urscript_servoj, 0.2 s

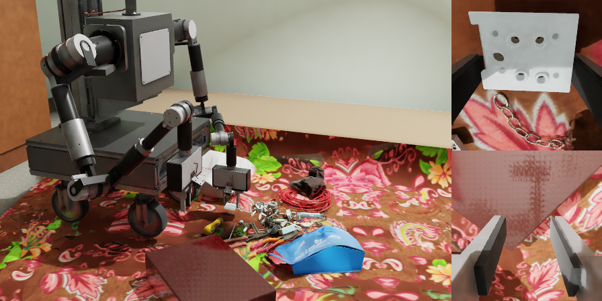R joints 120 -72 -85 -104 19 136 0, 387 -422 317, -3 1 -100, 1 -100 -1, 27. L joints -97 -85 155 -89 -8 89 26, 333 149 46, 0 3 -100, -100 1 0, 48. Camera 944 -1618 967, -32 88 -34, 94 34 0
servoj([2.0920, -1.2559, -1.4844, -1.8175, 0.3383, 2.3773, -0.0056]) # right
rq_move(172) # right
servoj([-1.6897, -1.4882, 2.7048, -1.5543, -0.1323, 1.5561, 0.4458]) # left
rq_move(107) # left

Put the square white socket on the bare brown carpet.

rq_move(173) # right
servoj([-1.6871, -1.4880, 2.6999, -1.5230, -0.1386, 1.5190, 0.4595]) # left
rq_move(125) # left
